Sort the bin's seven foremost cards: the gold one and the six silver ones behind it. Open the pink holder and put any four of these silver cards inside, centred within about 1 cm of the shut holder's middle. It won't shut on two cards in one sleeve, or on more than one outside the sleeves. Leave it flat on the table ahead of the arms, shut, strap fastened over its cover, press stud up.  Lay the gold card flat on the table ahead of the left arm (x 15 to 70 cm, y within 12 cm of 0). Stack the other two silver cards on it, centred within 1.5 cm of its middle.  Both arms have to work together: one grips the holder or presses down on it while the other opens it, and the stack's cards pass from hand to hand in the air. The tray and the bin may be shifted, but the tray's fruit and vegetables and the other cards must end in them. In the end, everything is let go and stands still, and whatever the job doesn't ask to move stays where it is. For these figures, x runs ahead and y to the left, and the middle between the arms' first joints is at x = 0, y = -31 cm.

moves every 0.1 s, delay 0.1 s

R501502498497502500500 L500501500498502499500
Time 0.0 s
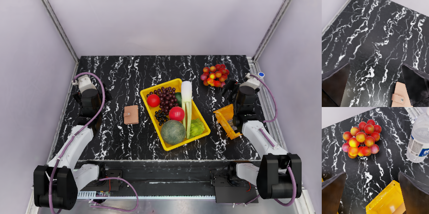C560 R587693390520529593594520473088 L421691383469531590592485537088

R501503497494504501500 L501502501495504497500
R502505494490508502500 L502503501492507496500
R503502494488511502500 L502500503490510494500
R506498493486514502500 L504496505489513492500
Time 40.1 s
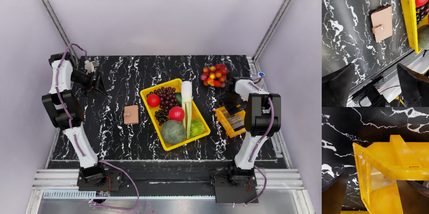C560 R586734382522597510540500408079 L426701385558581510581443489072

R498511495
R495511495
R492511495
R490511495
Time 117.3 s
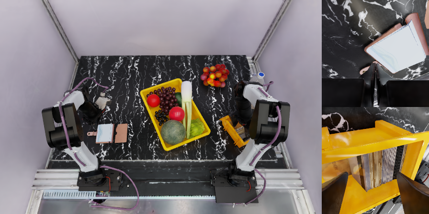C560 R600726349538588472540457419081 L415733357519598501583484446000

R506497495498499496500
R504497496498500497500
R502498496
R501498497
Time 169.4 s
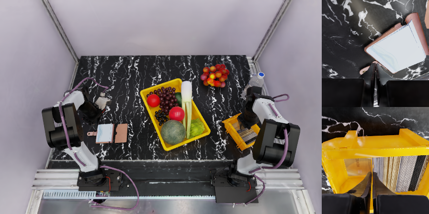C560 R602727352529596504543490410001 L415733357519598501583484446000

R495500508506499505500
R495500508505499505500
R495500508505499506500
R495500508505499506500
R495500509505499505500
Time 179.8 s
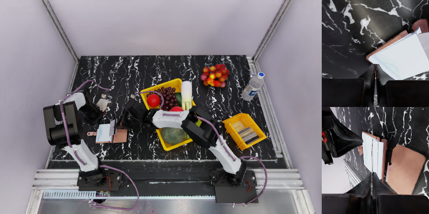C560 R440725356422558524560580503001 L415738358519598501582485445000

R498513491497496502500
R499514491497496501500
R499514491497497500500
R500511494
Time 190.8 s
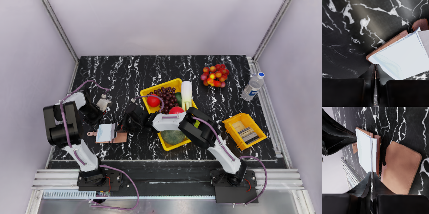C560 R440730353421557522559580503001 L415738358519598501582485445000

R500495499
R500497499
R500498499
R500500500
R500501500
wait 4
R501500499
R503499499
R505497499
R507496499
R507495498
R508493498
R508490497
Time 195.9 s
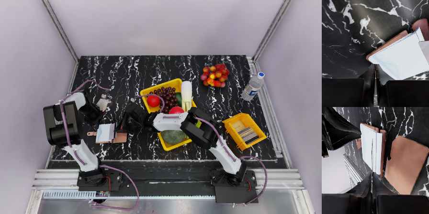C560 R441727351420557520558581503001 L415738358519598501582485445000

R500510501
R500509501
R500507501
R499506501
R500506501
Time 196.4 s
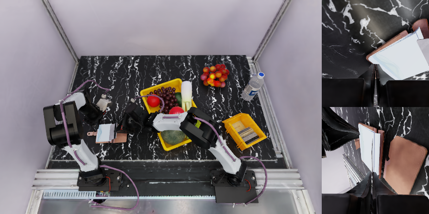C560 R441728351420557520558581503001 L415738358519598501582485445000

R501506501
R502505500
R502505500
R503505500
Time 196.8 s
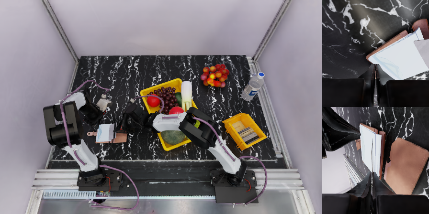C560 R440728351419555520557582504001 L415738358519598501582485445000

R503505500
R503505500
R503505500
R503505500
R503505500
R503504500
R503504501
R503503501
R503503502
R503502502
R504502503
R504502503
R504502503
R504502503
R504502504
R504502503
R503502502
R502501500
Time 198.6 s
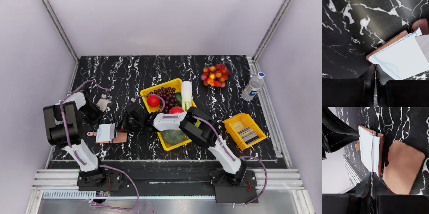C560 R441729352419556520557582503001 L415738358519598501582485445000

hold
hold
R499498500
R498497500
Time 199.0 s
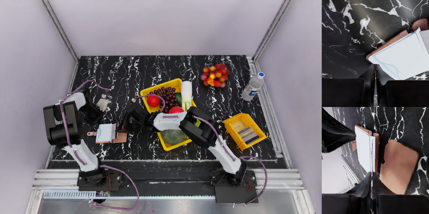C560 R442730352420557520559581503001 L415738358519598501582485445000

R498496500
R498496500
R498497500
R498496500
R498497500
R498497500
R498497500
R499494500
R499492500
R500489499
R501486499
R501487499
R501487499
R501487499
R500487498
R499487498
R498488498
R497490498
R496491499
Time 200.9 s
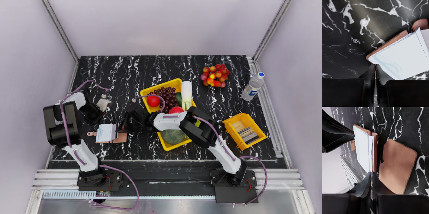C560 R442730352421558519560580503001 L415738358519598501582485445000

R496490499
R497490499
R497490500
R497490500
R497490500
R497490500
R497491500
R497491500
R497491500
R497493500
R498496500
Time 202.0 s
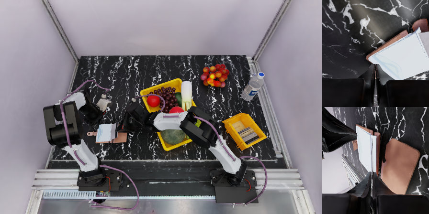C560 R442729352420557520559581503001 L415738358519598501582485445000

R498498500
hold
hold
hold
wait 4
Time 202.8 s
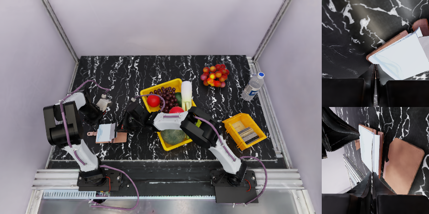C560 R441728352420557520558581503001 L415738358519598501582485445000

R501502501
R501502501
R501502500
R501503501
R501504501
R501505502
R501506502
R500507502
R501508502
R501508502
R501508502
R500508502
R500508502
R500507502
R500507501
R500507500
R500507500
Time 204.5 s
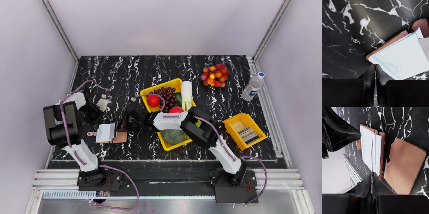C560 R441727352420556520558582503001 L415738358519598501582485445000

R501508500
R501507499
R501504499
hold
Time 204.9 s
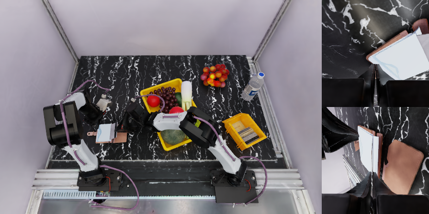C560 R441729352420556520558581503001 L415738358519598501582485445000

hold
R497502499
R493503499
R487503499
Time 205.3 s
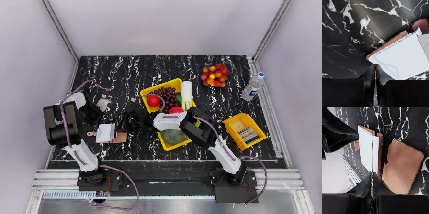C560 R441729352420556520558582503001 L415738358519598501582485445000

R483502500
R481502498
R479502496
R480501494
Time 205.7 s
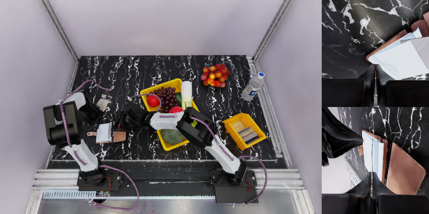C560 R436729354419555520557582504001 L415738357519598501582485445000

R481500493498500497500
R488500494498500497500
R494501495498500498500
R499501495
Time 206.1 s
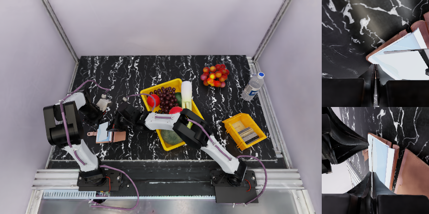C560 R430729354419555520557582504001 L415738357519598501582485445000

R500501495
R500501495
R500501495
R500501495
R500501495
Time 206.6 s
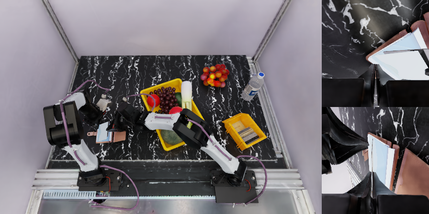C560 R430729353419556520557582504001 L415738357519598501582485445000

R500501496
R500501496
R500501496
R500501496
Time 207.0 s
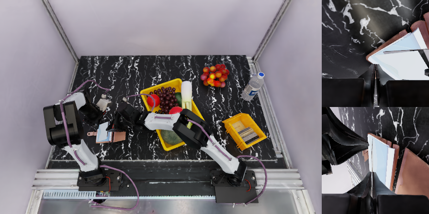C560 R430729353420556520558582503001 L415738357519598501582485445000

R501501496
R501501497
R501501497
R501501497
R501501498
R501501498
R501501498
R501501498
R501501498
R501501498
R501501498
R500501497
R500502496
R499501495
R499501494
R499501494
R498501493
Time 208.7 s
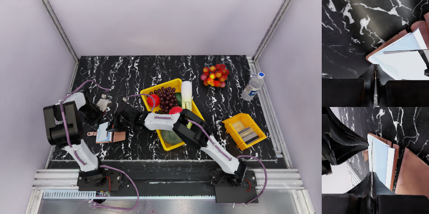C560 R430729353420556521558582503000 L415738357519598501582485445000

R499501493
R499501493
R499501493
R499501493
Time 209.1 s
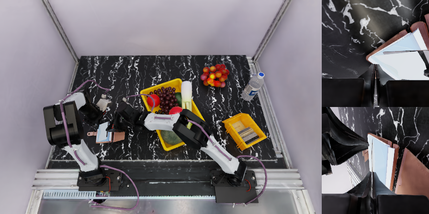C560 R430729353420556521558581503000 L415738357519598501582485445000

R499501494
R499501494
R500501495
R501502497
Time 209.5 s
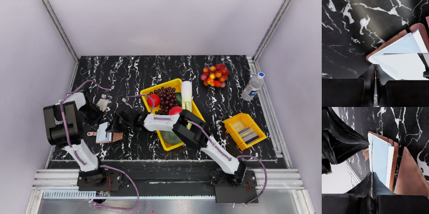C560 R429729352420556521558581503000 L415738357519598501582485445000

hold
R502501503
R502501502
R502501502
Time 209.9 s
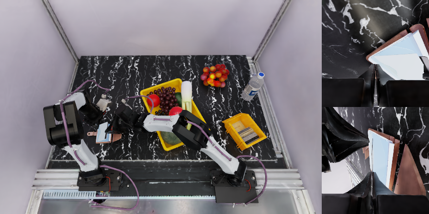C560 R429729351420557520558581503000 L415738357519598501582485445000

R502501502
R502501502
R502501502
R502501502
R502501502
R502500502
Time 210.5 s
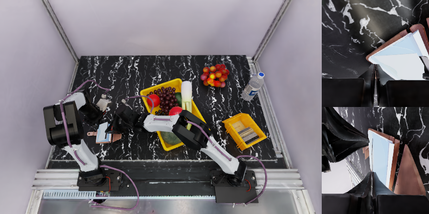C560 R429729351420556520558582503000 L415738357519598501582485445000

R501501502500500499515
R501501502500500499515
R501500503500501499529
R497494509502503502517
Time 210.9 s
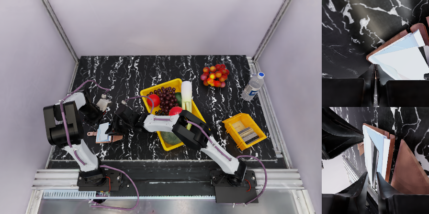C560 R430731349421559516560580503016 L415738357519598501582485445000

R494490513503504504527
R494489513503505504517
R497490513503504504512
R501490511503504504500
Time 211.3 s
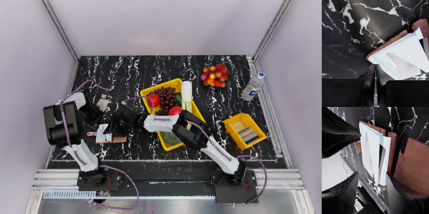C560 R431732348421560516561579503045 L415738357519598501582485445000

R504491509502503504500
R508493507502503503500
R510490507502503502500
R513490507501503501500
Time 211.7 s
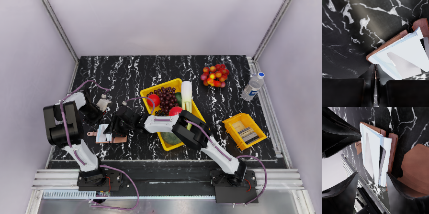C560 R431732348420558516559580504045 L415738357519598501582485445000

R514490509501503498494
R514491510501504495494
R517491512502504491485
R520490512502505487488
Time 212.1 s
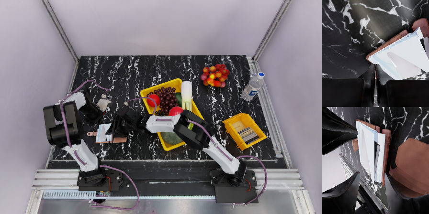C560 R434732348422560517561579503039 L415738357519598501582485445000

R523489513503505483478
R524486515504506481485
R524489515504506482482
R525493514504505484491
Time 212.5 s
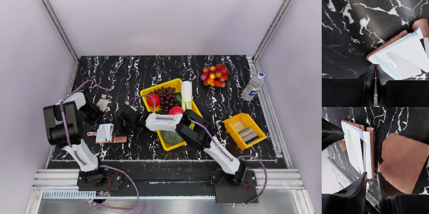C560 R439734349432571518573568502014 L415738357519598501582485445000

R522497512503504488487
R518499511503503490494
R511493512503503495500
R507489513503503497500
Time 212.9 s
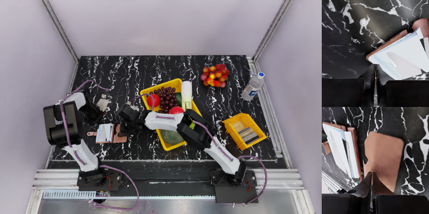C560 R444736349442579520581559502000 L415738357519598501582485445000

R506490512503503498500
R506490512503503498500
R505490512503503498500
R505489512503503498500
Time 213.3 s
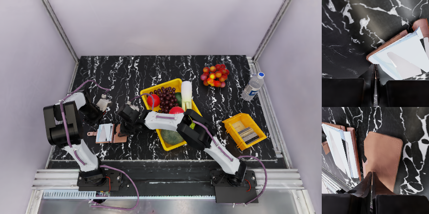C560 R444736349442579520581558502000 L415738357519598501582485445000

R505490511502503499500
R502490509
R499490505
R496490500
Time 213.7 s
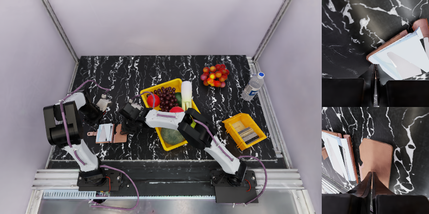C560 R447736353446581523583555500000 L415738357519598501582485445000

R495492498
R495496497
R496499497
R497500497
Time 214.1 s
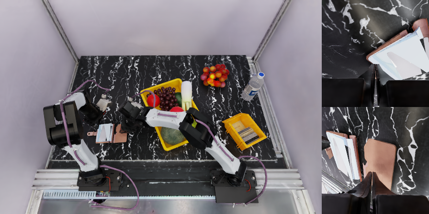C560 R446734353445580524583556501000 L415738357519598501582485445000

R497501497
R497501498
R498501498
R498501499
R498501499
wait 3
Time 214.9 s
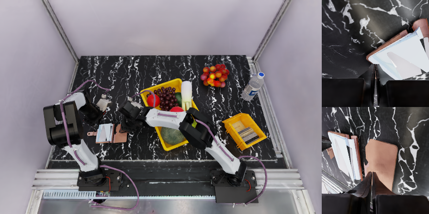C560 R446733353444580524582557501000 L415738357519598501582485445000

R500502499
R500502499
R501502499
R501502499
R496499503500500503500
R491495506500500506500
R486495509500500510500
R484497510500500512500
